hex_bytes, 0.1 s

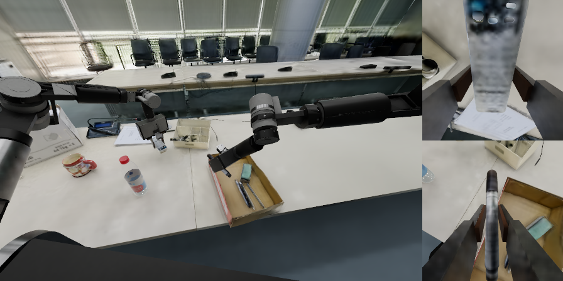R 28 449 395, -34 82 46, 80 0 60, 16. L -301 542 618, 0 100 0, -75 0 -66, 48. Base. Head 7 40. Camera 627, 0 64 77, 100 0 0

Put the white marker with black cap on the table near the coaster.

800800800800800800FFF85878E7298077F58BFF04800800804800800
